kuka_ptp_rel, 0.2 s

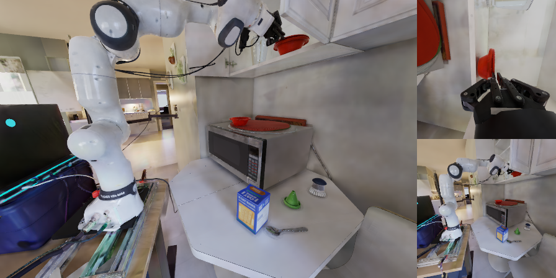R joints 4 3 10 -89 50 168 39, 758 152 769, 91 38 -17, 16 7 99, 12. Camera 300 -513 490, 13 95 -27, 99 -15 -4

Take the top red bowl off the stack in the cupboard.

PTP_REL {A1 -0.01, A2 0.31, A3 0.96, A4 0.40, A5 7.44, A6 2.06, A7 -7.18}
GRIP(11.9)
